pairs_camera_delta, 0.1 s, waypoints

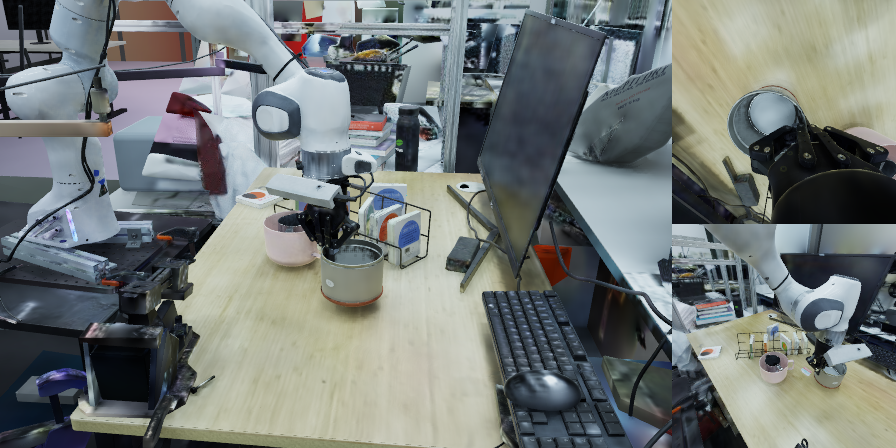R -15 64 1113, 0 92 38, -83 -21 52, 5. Camera 569, 0 -92 -38

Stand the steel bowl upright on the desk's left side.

position x=-11 y=-49 z=-20 rotation rx=+0.1 ry=+0.3 rz=+0.4 grip=-4
